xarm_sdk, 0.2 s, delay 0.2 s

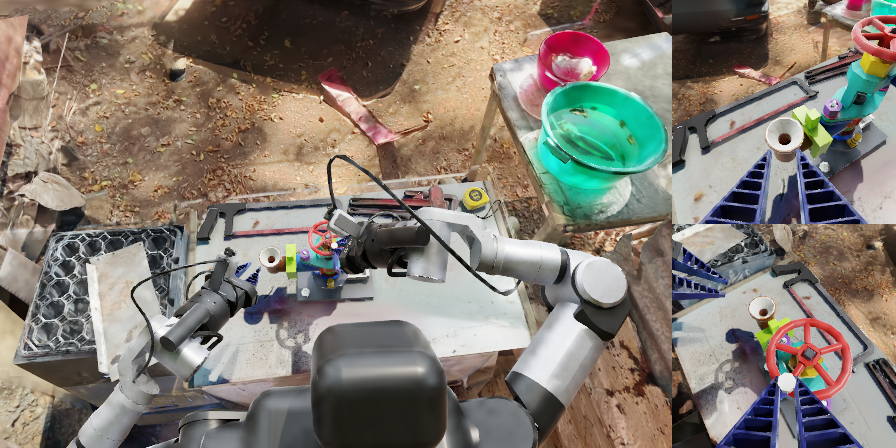R 402 9 309, 35 62 -70, 87 -50 0, 15. L 391 203 246, 75 -43 -50, -50 -87 0, 25. Camera 18 17 1204, 44 -1 -90, -6 -100 -2
right.set_servo_cartesian([401.5, 8.9, 308.6, 179.9, -45.2, 60.2])
right.set_gripper_position(119)
left.set_servo_cartesian([391.0, 202.8, 245.9, -179.9, -60.0, -30.1])
left.set_gripper_position(204)

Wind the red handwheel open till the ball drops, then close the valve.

right.set_servo_cartesian([440.2, -17.2, 310.0, 180.1, -45.1, 59.9])
right.set_gripper_position(62)
